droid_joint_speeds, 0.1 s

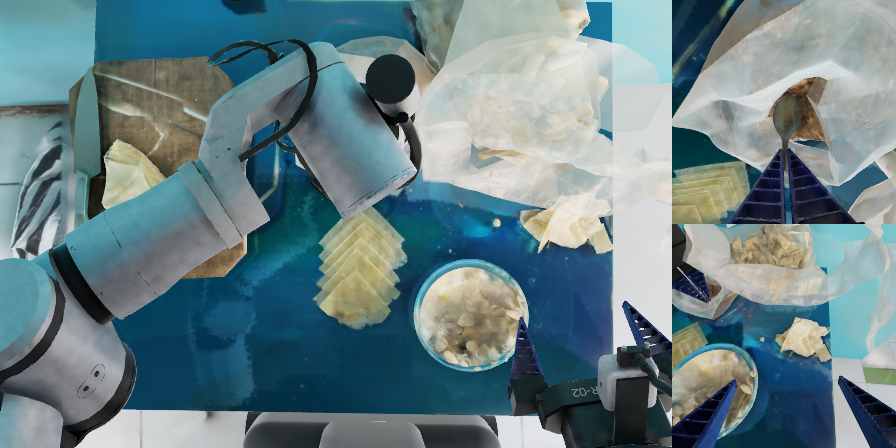R joints 47 -22 14 -143 -7 31 -87, 246 -215 93, 80 14 -58, 16 -99 -1, 103. L joints -68 18 -60 -63 59 75 -12, 419 -16 30, 10 -9 -99, 71 -69 13, 6. Camera 305 -2 870, 4 4 -100, 1 -100 -4

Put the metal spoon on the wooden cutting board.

[0.00, 0.00, 0.00, 0.00, 0.00, 0.00, 0.00, 0.00, -0.05, 0.09, 0.03, -0.22, 0.04, 0.16, -0.13, 0.99]
